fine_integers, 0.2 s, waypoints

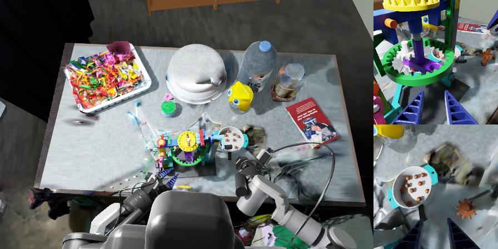R 398 -267 176, 67 -13 -73, -48 -83 -29, 32. L 333 30 184, 73 -64 -23, -66 -75 0, 29. Camera 39 -12 1326, 40 0 -91, 5 -100 2
39848,-26671,17623,-26958,8813,-11166,3193,33285,3037,18384,20279,-7651,16141,2884

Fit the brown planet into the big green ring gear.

39218,-27319,14769,-27909,8406,-12568,3170,33279,3038,18364,20283,-7664,16126,3006
